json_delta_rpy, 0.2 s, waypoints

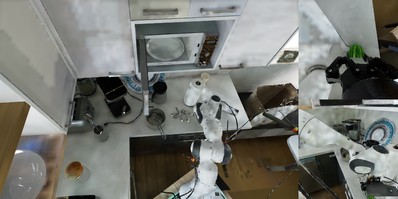R 430 -477 29, -1 0 -100, -65 76 1, 56. Camera 115 309 1439, 45 -28 -85, -53 -85 0

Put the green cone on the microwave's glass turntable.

{"arm": {"position": {"x": 5.3, "y": 8.5, "z": 70.0}, "rotation": {"roll": 0.0, "pitch": 0.1, "yaw": 0.0}, "grip": 0.18}}
